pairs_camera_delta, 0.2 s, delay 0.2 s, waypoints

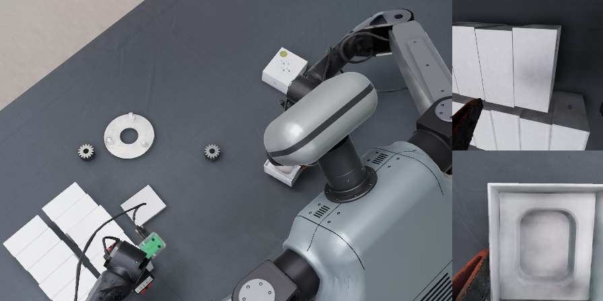R 160 19 1445, -8 64 77, -82 -48 31, 82. L -220 265 1250, -18 25 95, 68 73 -7, 91. Camera 1390, 0 -43 -90

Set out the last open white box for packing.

R: position x=-5 y=+15 z=+0 rotation rx=+0.0 ry=-0.1 rz=+0.0 grip=-42 | L: position x=+1 y=+0 z=+0 rotation rx=+0.1 ry=+0.2 rz=-0.2 grip=-1
